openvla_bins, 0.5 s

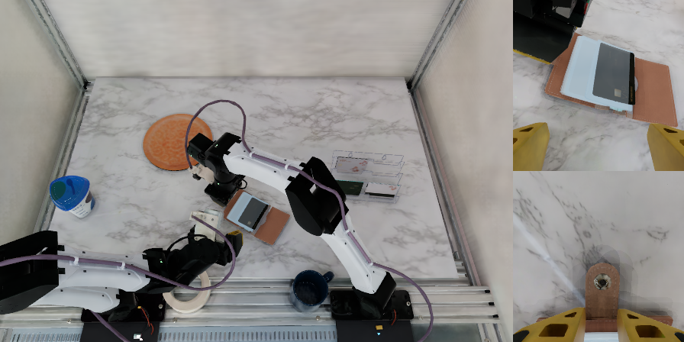R -87 73 1020, -6 48 87, 53 -72 44, 20. L -79 153 926, 45 -37 81, 89 16 -42, 64. Camera 944, 1 -51 -86

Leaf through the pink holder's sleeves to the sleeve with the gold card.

127 128 128 126 129 128 103 127 127 128 128 128 127 178
